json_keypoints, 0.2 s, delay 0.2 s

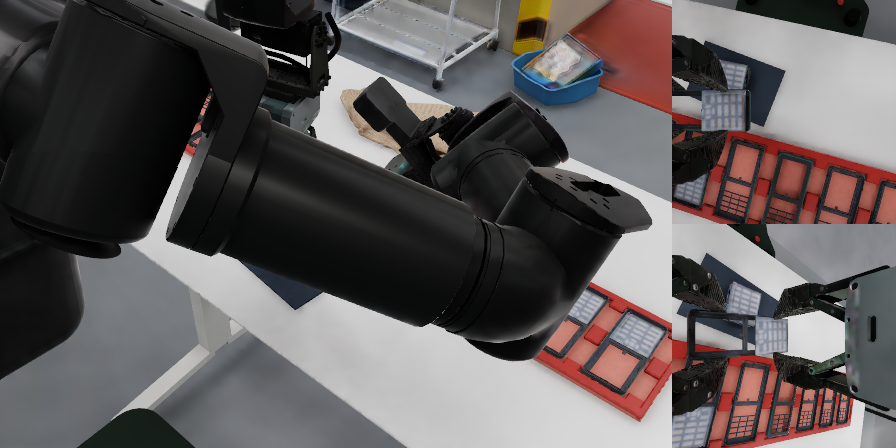R 404 -34 62, -18 68 -71, 97 26 1, 54. L 387 31 82, 0 0 -100, 97 26 0, 47. Camera -182 -559 763, 55 49 -67, 67 -75 0
{"right": {"points": [425.3, -116.2, 147.0, 368.4, -44.0, 61.5, 439.4, -24.8, 62.1]}, "left": {"points": [387.0, 30.7, 202.4, 419.4, 39.3, 82.5, 355.2, 21.9, 82.4]}}

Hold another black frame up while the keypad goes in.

{"right": {"points": [425.3, -116.2, 147.0, 375.1, -42.1, 61.6, 432.7, -26.6, 62.1]}, "left": {"points": [388.0, 28.0, 192.4, 418.1, 36.4, 72.4, 357.8, 20.0, 72.4]}}
